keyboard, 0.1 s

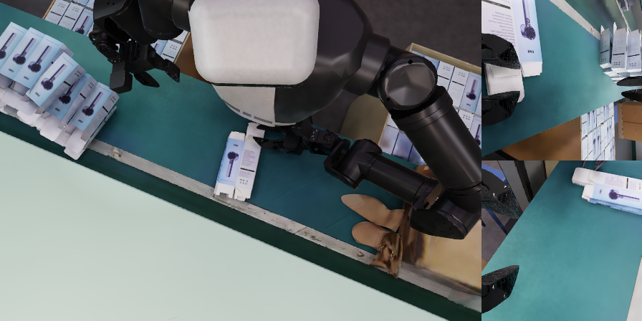R -223 887 412, 36 93 -9, -93 36 -5, 70. L 62 969 274, -81 50 29, 36 5 93, 32. Camera 1015, 0 98 18, 100 0 0

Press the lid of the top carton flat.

L> d14 r8 s13
